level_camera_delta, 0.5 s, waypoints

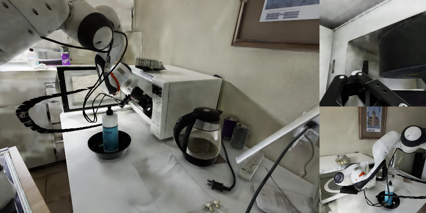R -7 370 900, 78 61 -13, 16 0 99, 77. Camera 465, 2 36 93, 100 -7 0

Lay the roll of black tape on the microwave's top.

R500499499500500499436
